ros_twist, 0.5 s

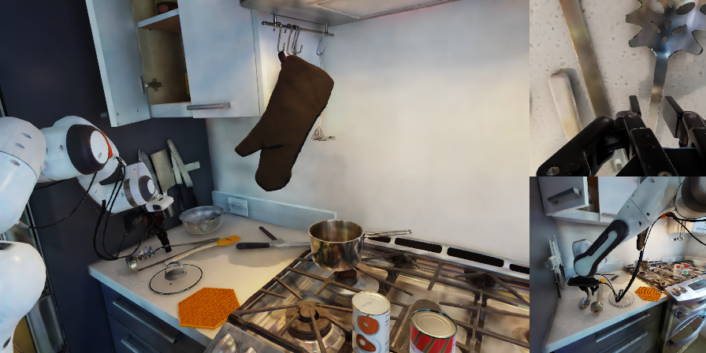R 609 452 26, 18 -9 -98, 45 89 0, 29. Camera -8 -553 568, 75 61 -26, 61 -79 -8

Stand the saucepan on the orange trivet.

twist: {linear: {x: -0.013, y: -0.025, z: 0.068}, angular: {x: 0.00, y: -0.03, z: 0.09}}
gripper: {position: 0.044}
